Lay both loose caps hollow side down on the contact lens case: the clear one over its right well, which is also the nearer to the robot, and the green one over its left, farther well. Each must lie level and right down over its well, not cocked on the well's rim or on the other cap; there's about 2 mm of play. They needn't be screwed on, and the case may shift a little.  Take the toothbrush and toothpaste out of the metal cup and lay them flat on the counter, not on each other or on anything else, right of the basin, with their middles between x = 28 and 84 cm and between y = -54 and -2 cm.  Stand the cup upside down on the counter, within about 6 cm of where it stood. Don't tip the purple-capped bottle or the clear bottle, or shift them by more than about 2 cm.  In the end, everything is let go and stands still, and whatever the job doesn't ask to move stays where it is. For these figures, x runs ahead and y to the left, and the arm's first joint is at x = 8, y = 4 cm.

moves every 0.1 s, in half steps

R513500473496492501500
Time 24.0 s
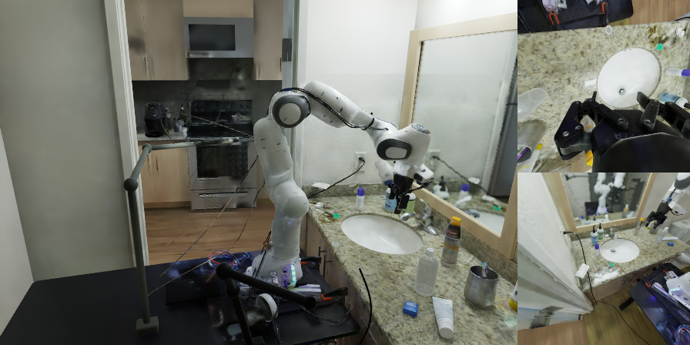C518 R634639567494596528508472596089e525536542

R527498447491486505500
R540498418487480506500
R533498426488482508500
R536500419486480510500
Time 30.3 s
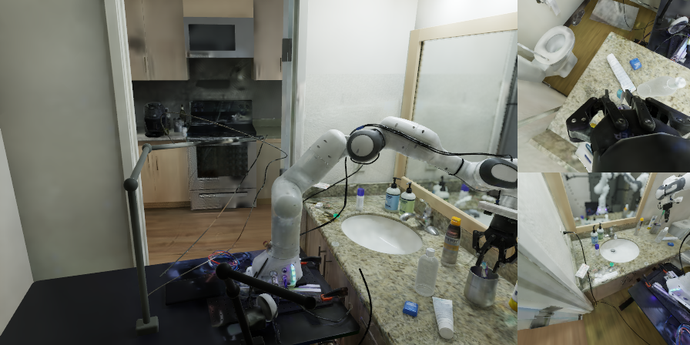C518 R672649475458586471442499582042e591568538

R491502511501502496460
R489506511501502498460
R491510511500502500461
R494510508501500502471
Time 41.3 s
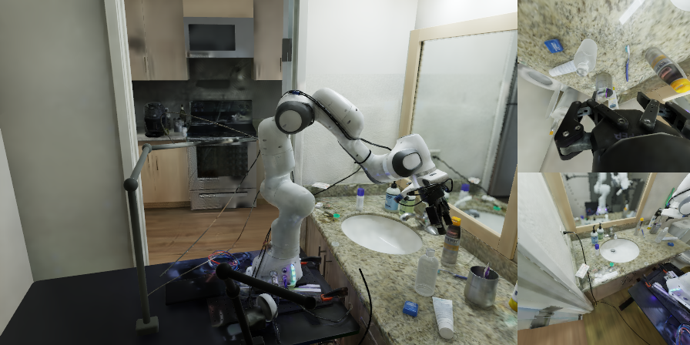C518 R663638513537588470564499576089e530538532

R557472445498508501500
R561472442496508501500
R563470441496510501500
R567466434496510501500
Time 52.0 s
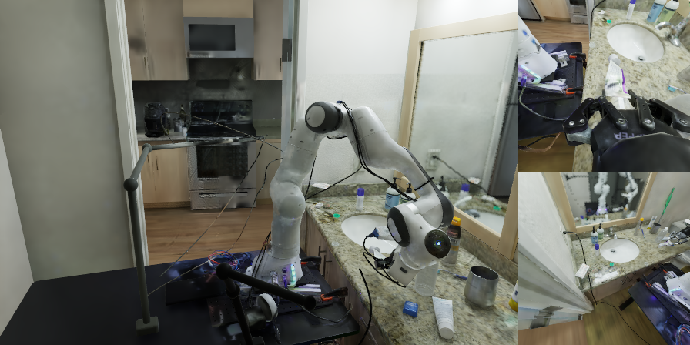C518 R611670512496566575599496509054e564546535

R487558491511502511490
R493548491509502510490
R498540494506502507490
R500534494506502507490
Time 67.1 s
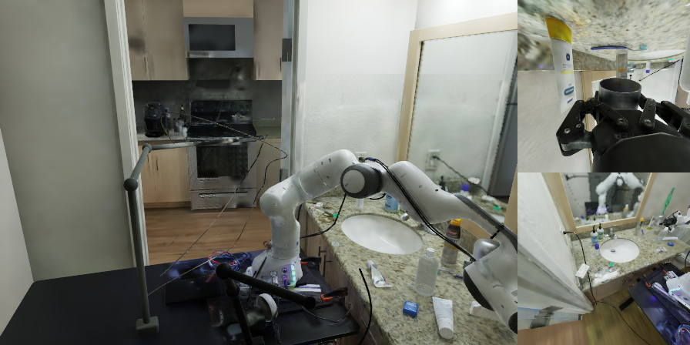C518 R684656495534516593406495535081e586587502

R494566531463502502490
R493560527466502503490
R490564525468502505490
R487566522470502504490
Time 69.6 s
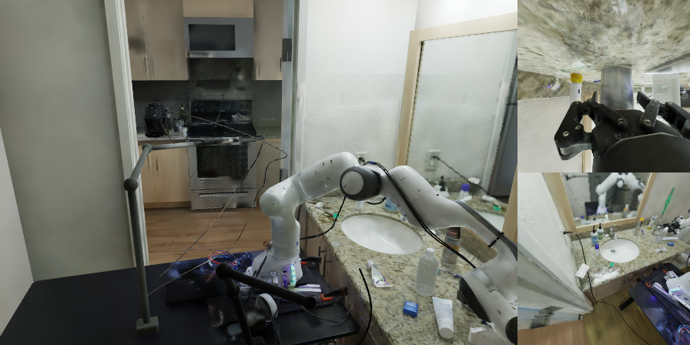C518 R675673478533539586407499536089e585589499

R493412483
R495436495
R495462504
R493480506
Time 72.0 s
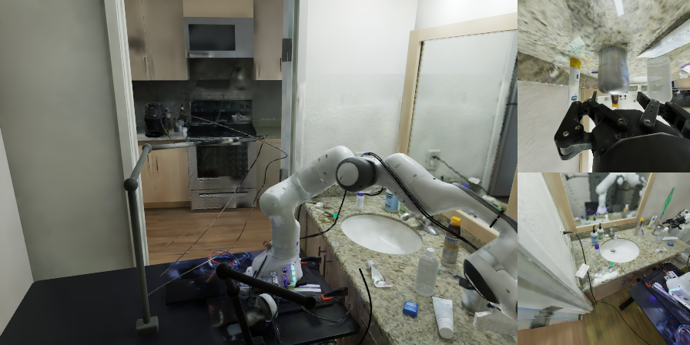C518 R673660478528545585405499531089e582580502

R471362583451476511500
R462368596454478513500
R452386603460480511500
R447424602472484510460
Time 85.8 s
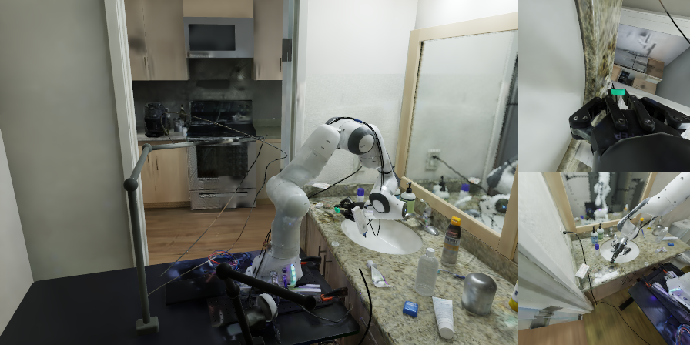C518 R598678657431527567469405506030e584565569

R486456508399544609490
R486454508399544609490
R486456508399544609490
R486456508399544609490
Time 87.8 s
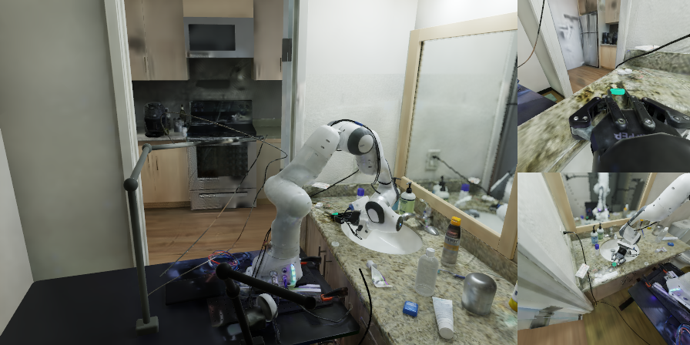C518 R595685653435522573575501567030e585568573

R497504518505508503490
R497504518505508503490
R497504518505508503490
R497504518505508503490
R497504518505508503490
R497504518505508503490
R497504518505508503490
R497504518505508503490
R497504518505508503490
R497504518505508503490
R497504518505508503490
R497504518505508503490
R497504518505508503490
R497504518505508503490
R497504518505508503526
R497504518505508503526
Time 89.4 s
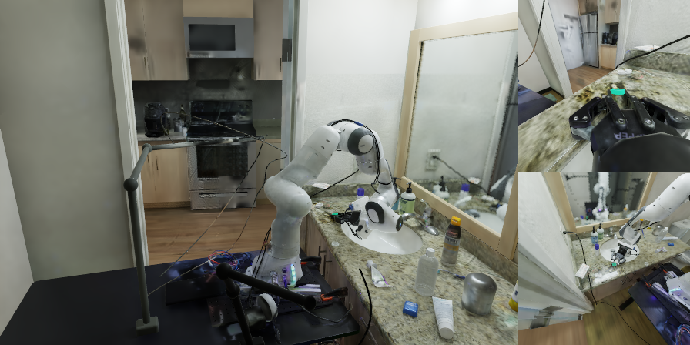C518 R595685653435521573575500567034e586568573

R497504518505508503526
R499504517505508503518
R500504516503508503508
R501504512502508501500
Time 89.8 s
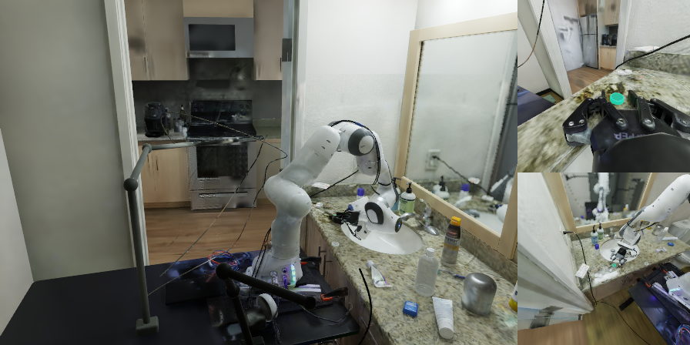C518 R594686654435520573575500566056e586568573

R501504510502506501500
R501504510502506501500
R501504510502506501500
R501504510502506501500
R501504510502506501500
R501504510502506501500
R505478505502506501500
R510452499502506501500
R508420477498510499500
R504388455495512497500
R493384429493514498492
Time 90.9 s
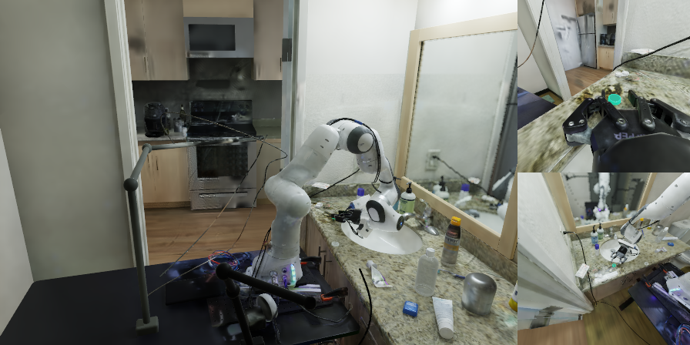C518 R597681652438521575577500564055e584565571

R479392410491514496492
R468412407491512498494
R460436399491510498500
R457454398494510500500
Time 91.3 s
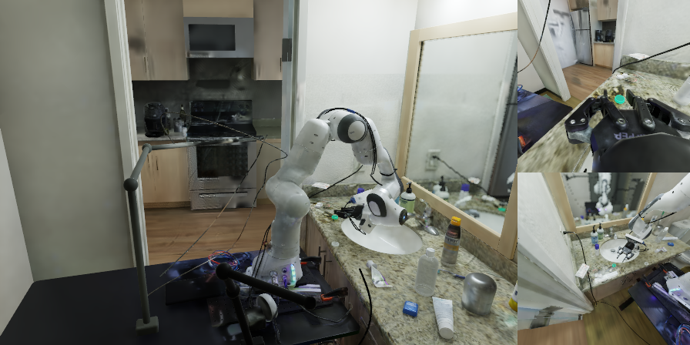C518 R597673639443526578581500559048e575554564

R458464395494508500500
R460468393495508497500
R460470393495508495500
R460468395496508495500
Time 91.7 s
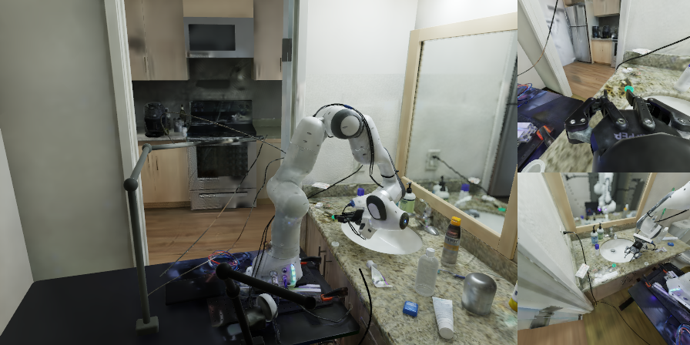C518 R594673624447530579583503555048e570550558

R461466397496508495500
R461468399496508495500
R462468401496506495500
R463468402498506492500
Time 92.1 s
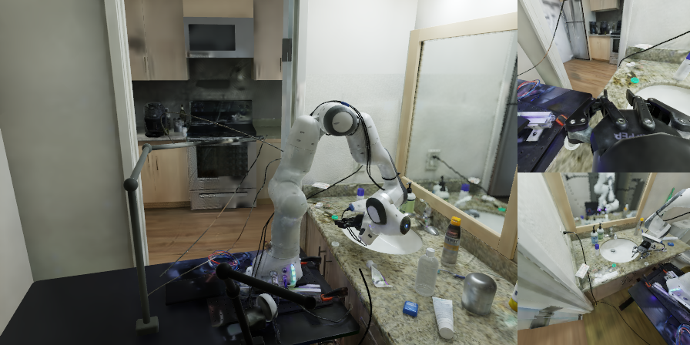C518 R592673609450533580585503552048e566547553

R464468402498508492500
R465468404498508492500
R465474404496508495500
R464480408496508495500
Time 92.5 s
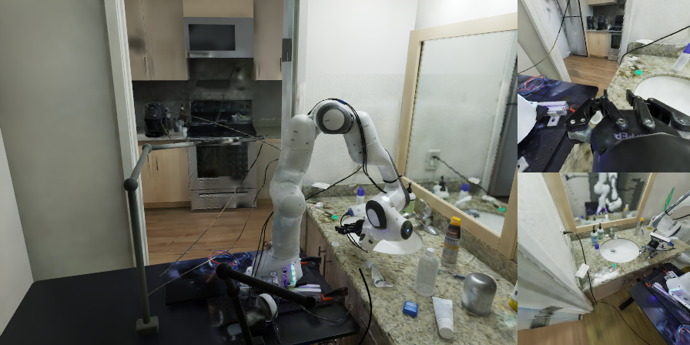C518 R590673593454537581587503548048e562544548

R467486418498508494500
R470484444500506494500
R475494461500506494500
R476502473498504494500
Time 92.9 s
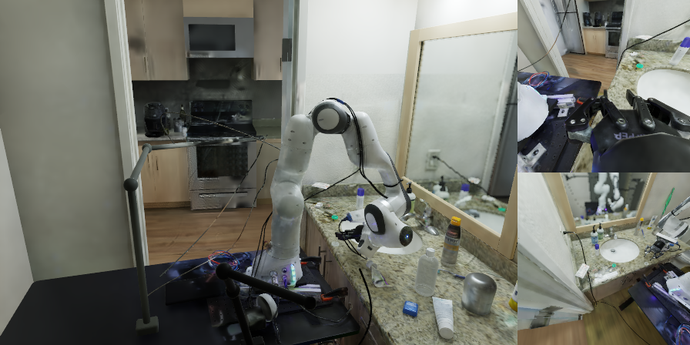C518 R588675584458539582589502545048e560544544

R477506477498502494500
R478506479
R481504483501502498500
R481502484
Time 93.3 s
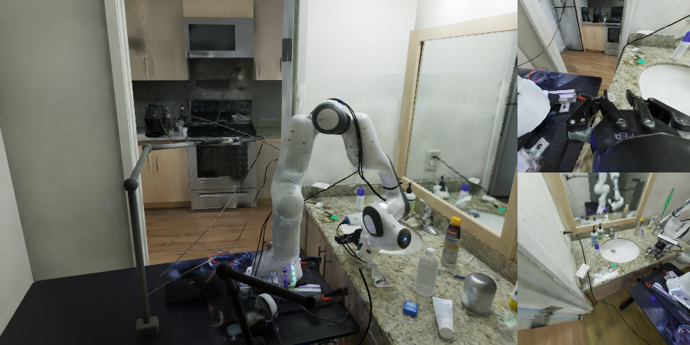C518 R587678580460542581590502544048e561544544

R482502486501502498500
R482500486
R482500488501502498500
R483498490
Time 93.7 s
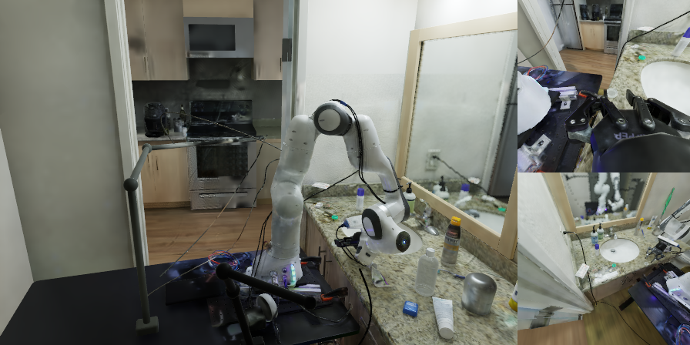C518 R587681578461543581591502542048e562545543

R484494494
R485488498
R485486500
R485484500
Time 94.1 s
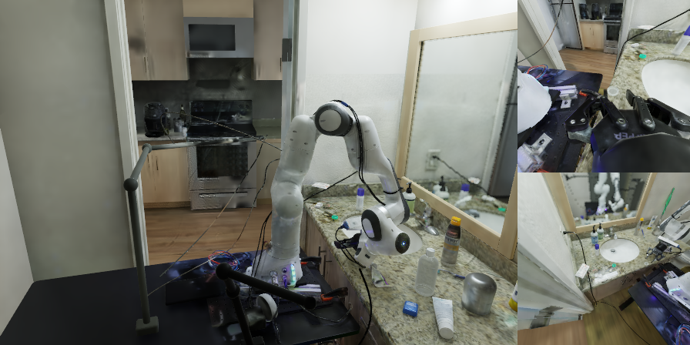C518 R586682578461543581591502542048e563545543

R488484501
R486484502
R488484501
R490482503
R495482504
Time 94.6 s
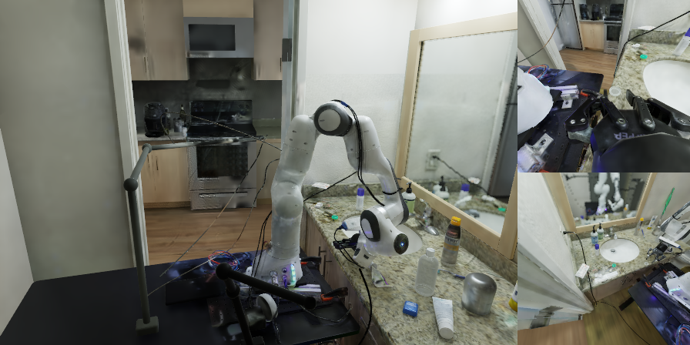C518 R585682577461543582591501542048e562545542

R497484505
R499488504
R501494504
hold
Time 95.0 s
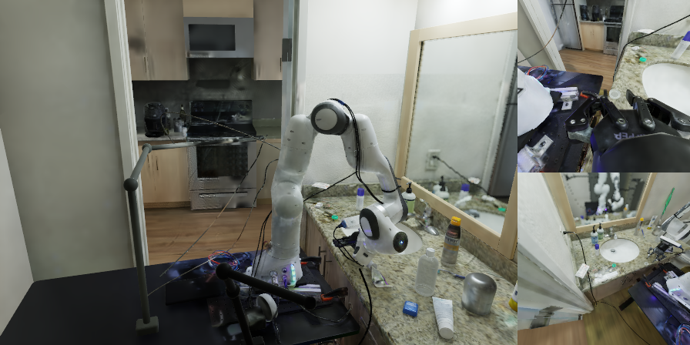C518 R585680578462542582591499542048e560544542

hold
hold
hold
hold
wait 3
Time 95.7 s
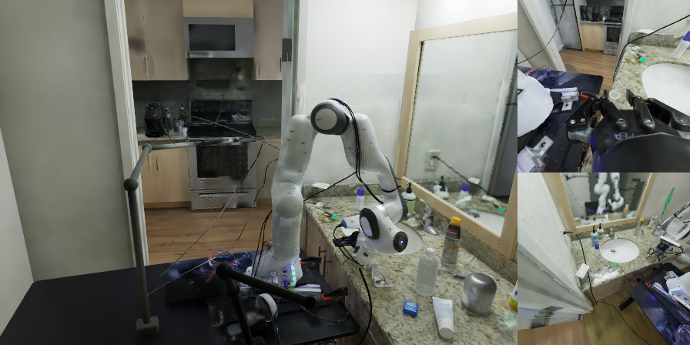C518 R585679578462542582591500542048e560544542

hold
hold
R497512511
R492522523
R488530532
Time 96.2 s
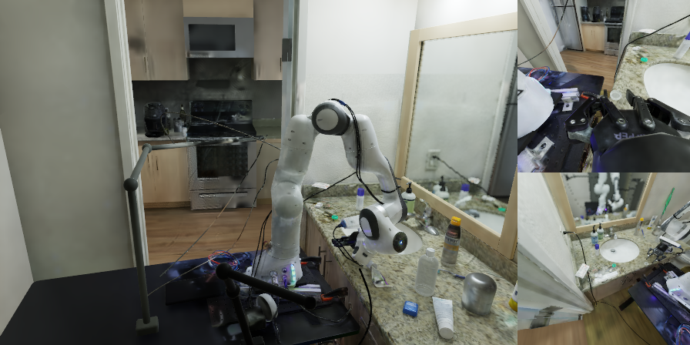C518 R583680579460542582590501543048e561544543

R488536539
R493538535
R495538528498504494500
R499530519500504494500
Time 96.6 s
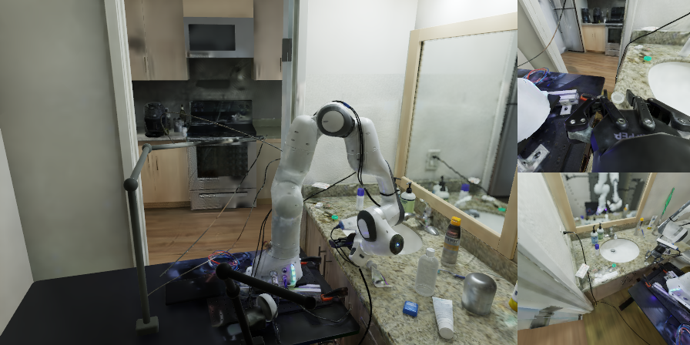C518 R581684583459541582590503543048e564546544

R502522514500504492500
R505516509500504492500
R507512509498504492500
R507512509498502492500
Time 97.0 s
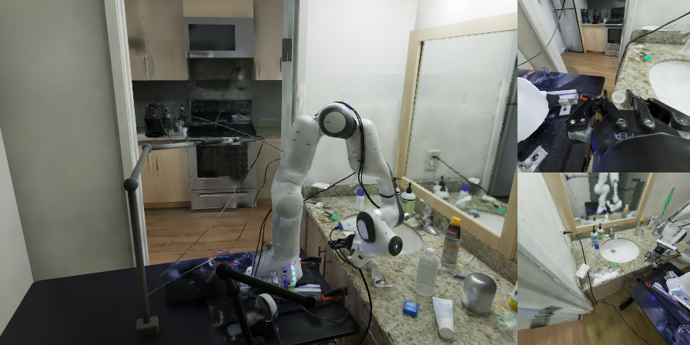C518 R581685583460540582590503543048e565546544

R507510509498502492500
R504508507498502494500
R500506506
hold
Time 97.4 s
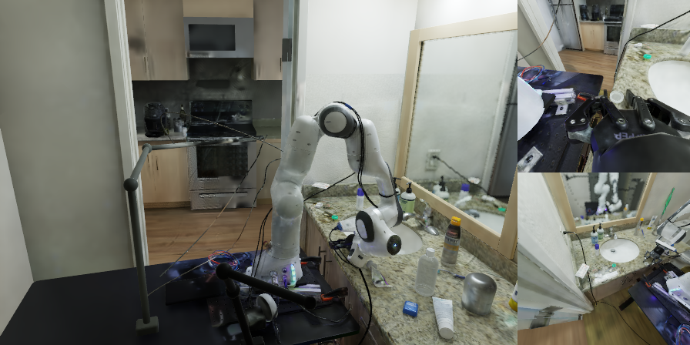C518 R582686584461542582591501542048e566546545

hold
R501500496500500500460
R501500496500500500460
R499500496500500500460
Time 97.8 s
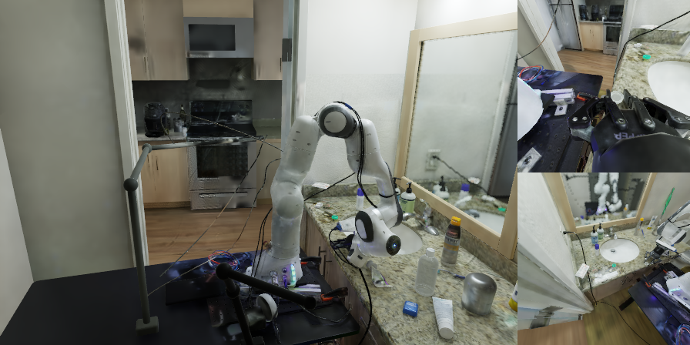C518 R582686584462542583591500542032e565546545

R499500498500500500466
R499498498500498500470
R499498498500498500470
R499498498500498500470
R499498498
R499498498
R499498498
R499498498
R499474498
R499450498
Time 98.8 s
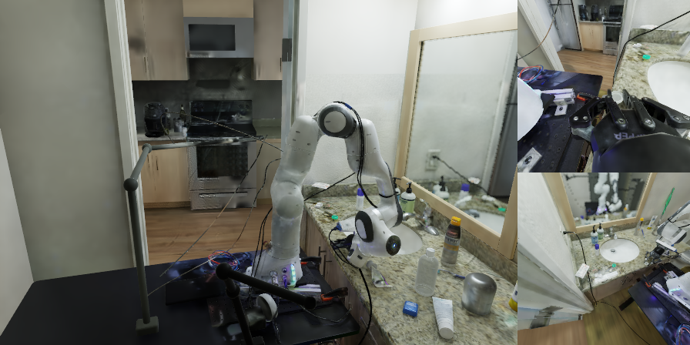C518 R582685584462542582591500542030e564546545

R498414499
R496382499
R492358500
R489346499
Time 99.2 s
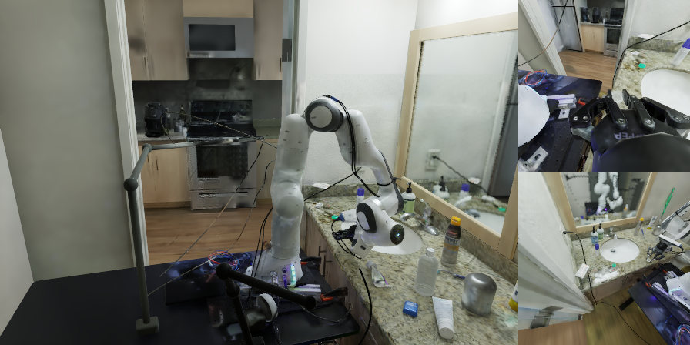C518 R584673584461541582590499543030e552541543

R487382499515484465490
R485422498532466429490
R482460497545450400490
R480484495552440388490
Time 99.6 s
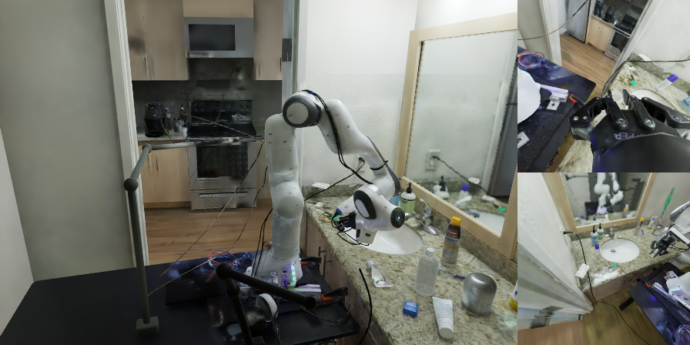C518 R584661585464543583575461553030e537537542

R482494497555434383490
R486496496556432381490
R490496494557432378490
R490494494557432378490
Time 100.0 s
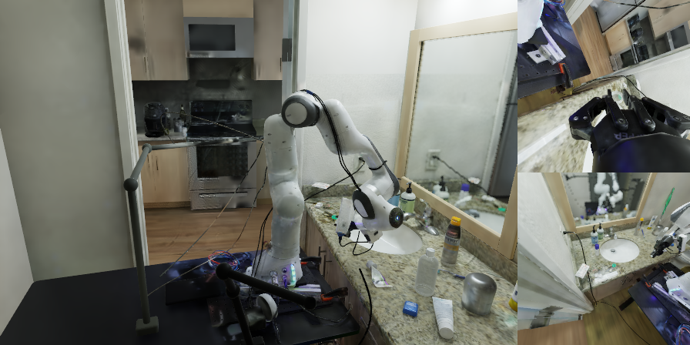C518 R583661585463543583525419553030e536537542

R492494494557432376490
R490494494559432376490
R492494494559432376490
R492492494559432376490
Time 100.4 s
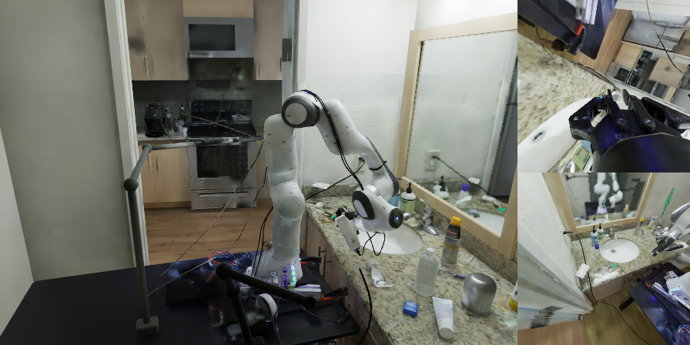C518 R583661585463543583448417520030e536537541

R492492494559430376490
R492492494558430374490
R492492494558430374490
R492492494558430374490
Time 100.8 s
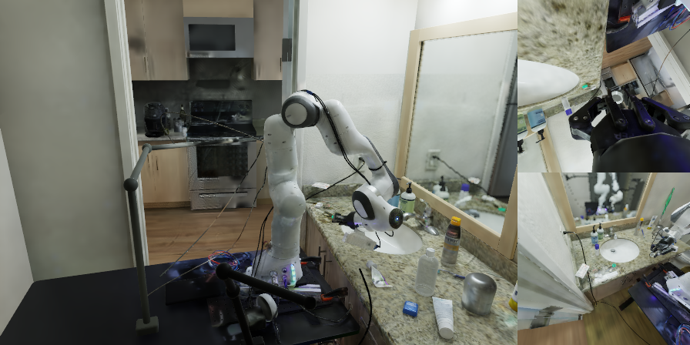C518 R583661585463543582409467477030e535537541

R494500510530442407490
R497506526499454436490
R499512540473466456490
R499512550461470463490
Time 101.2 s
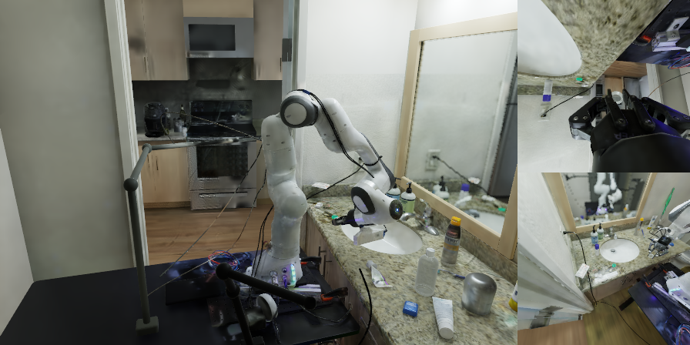C518 R583664589461553575411498455030e532537542

R498512552454474467490
R499512550452478470490
R502516551455480473490
R503518555458480476490
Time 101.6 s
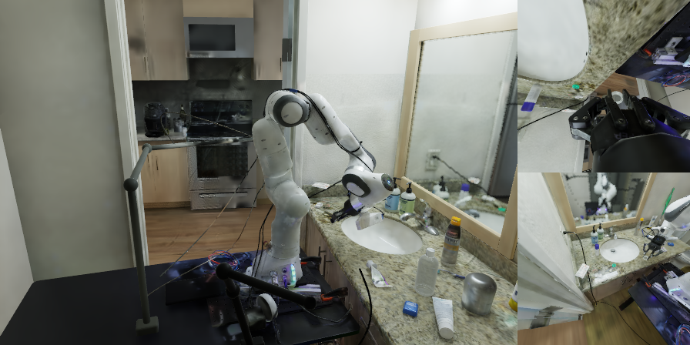C518 R584666598462573557417501444030e523536543

R505524563470476483490
R508530573479474491490
R512530572487474497490
R520534580498472507490
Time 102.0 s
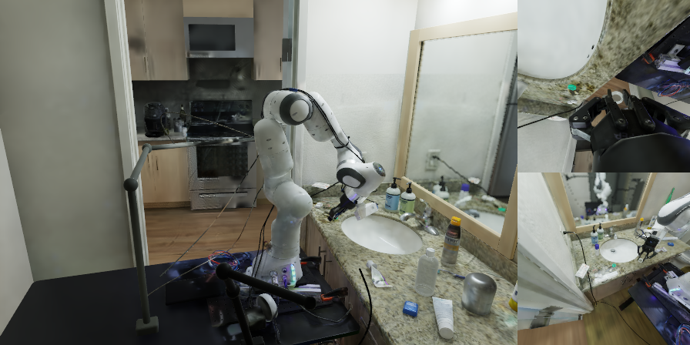C518 R582669608461581545425501433030e525536547

R522538587506472515490
R522534571508478514490
R518530566518480526490
R513522563524482535490
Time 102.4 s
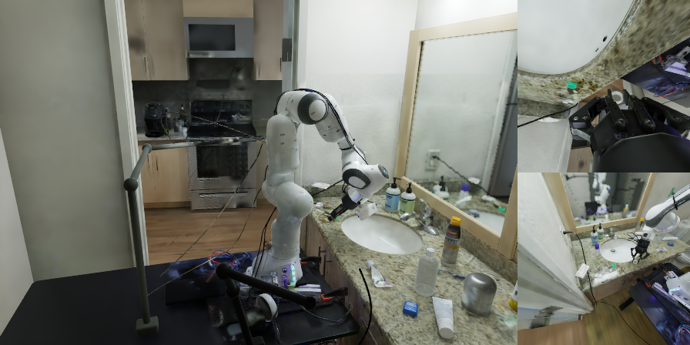C518 R584673617451577542433498425030e539538554

R513516563533484543490
R517516560536486546490
R520518557538486548490
R522520556539486549490
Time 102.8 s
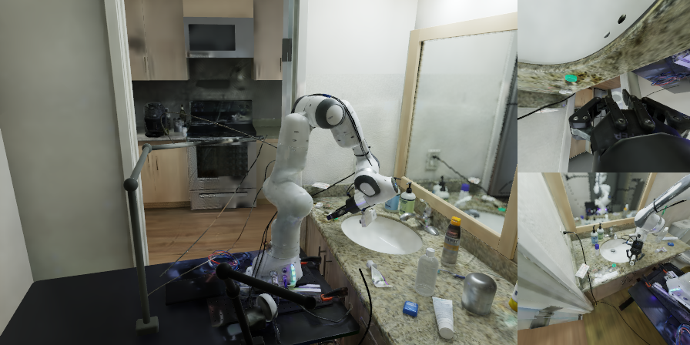C518 R583674624434559547440497420030e556543561

R522520558539486549490
R521520561539486551490
R520524557538488546490
R519528553535490542490
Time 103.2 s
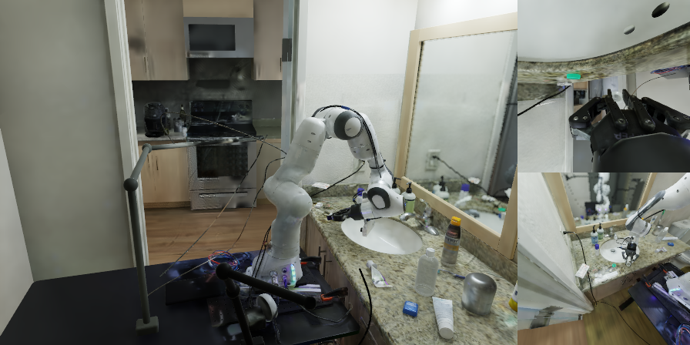C518 R584677630421537548447497415030e573554568

R516524541528494532490
R515522531520498521490
R515518523514500515490e557552482
R511512518513500509490e544538473
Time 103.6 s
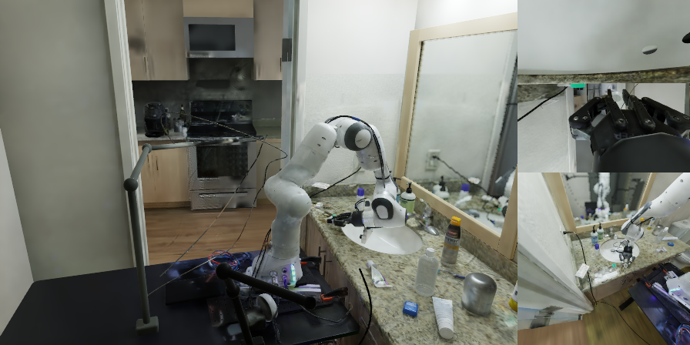C518 R585682633417526549449498414030e583564570

R510508512510500507490
R509512504507500504490
R506518500
R504522501
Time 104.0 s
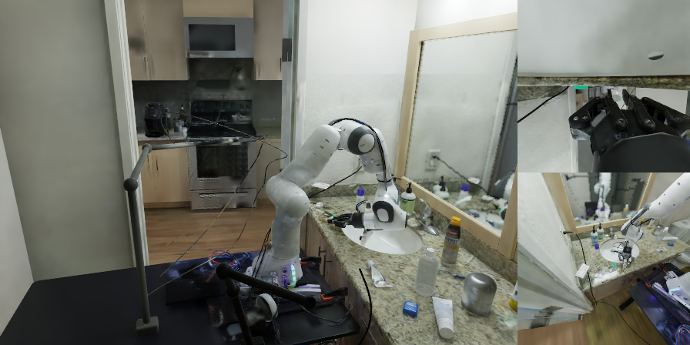C518 R586683634417524551448499415030e586566568

R502520501e531526469
R502516501e529524469
R502508501
R506502500
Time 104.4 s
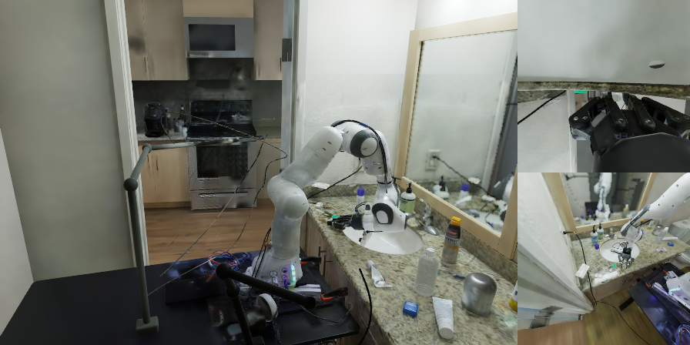C518 R585685634417524550448500415030e588567566

R504502501
hold
hold
hold
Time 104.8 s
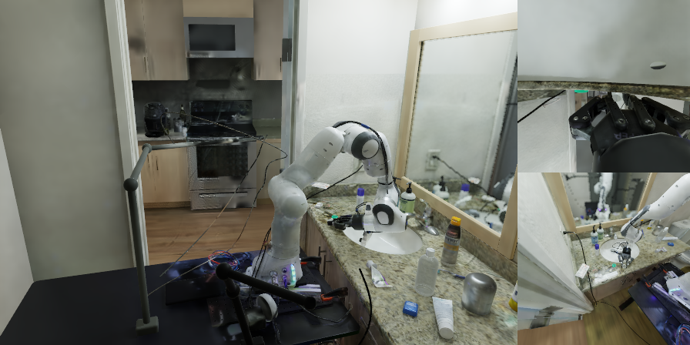C518 R586685634416523550449500414030e589568565

hold
hold
hold
hold
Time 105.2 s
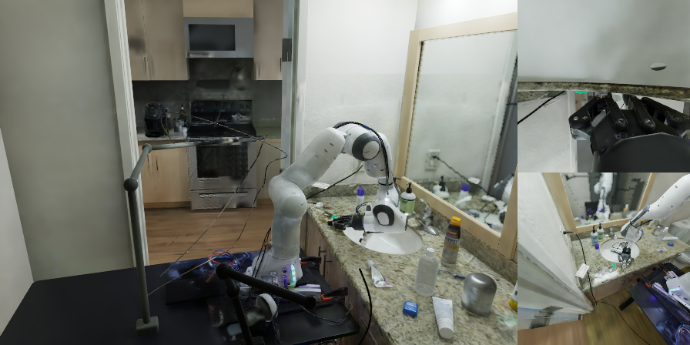C518 R586685634416522550449500414030e590569564

hold
R499500498500500500526
R499500498500500500526
R499500498500500500526
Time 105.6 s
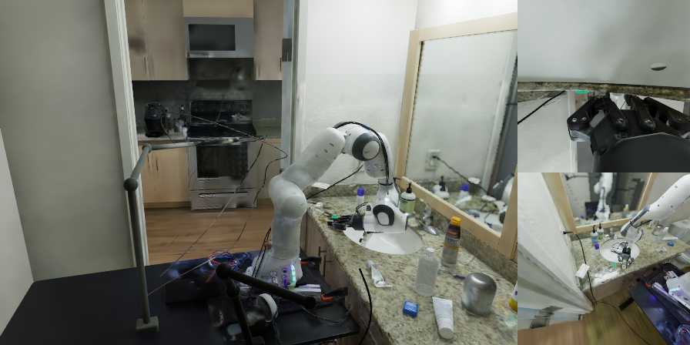C518 R586685634416522550449500414038e590569564

R499500498500500500518
R499500498498500501508
hold
hold
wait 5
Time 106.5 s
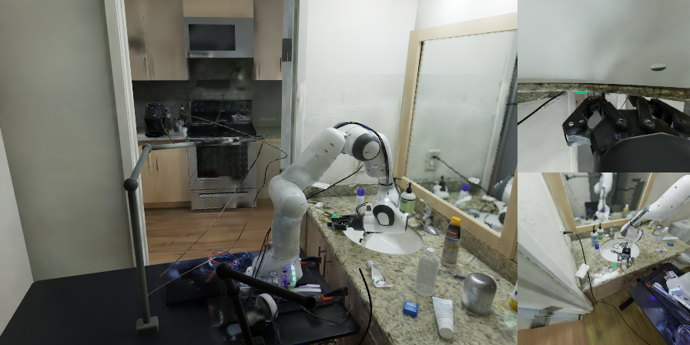C518 R586685634416522550449499414056e590569564

R505472496
R510444493
R511432495486504496500
R510426497475508492500
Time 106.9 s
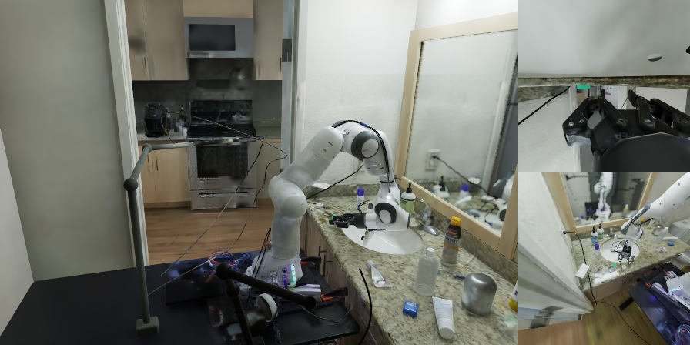C518 R588682634417524550447496415056e587566564

R500432500462512490500e417410484
R490442501454514486500e403406487
R485454504450516485500
R480460503448518483500
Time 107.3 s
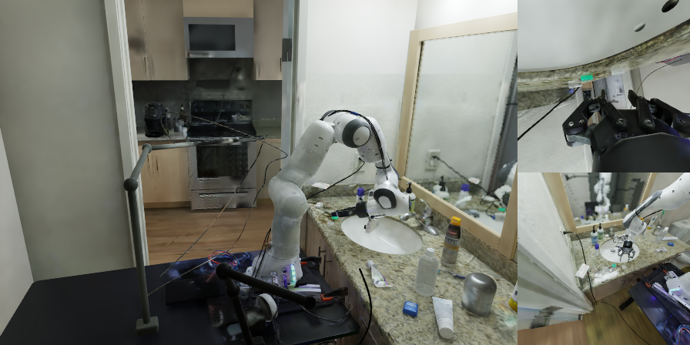C518 R591674635422538549441481421056e577556563

R481468507448520483500
R484472509448522483500
R487478512450524483490
R487482514451526480490
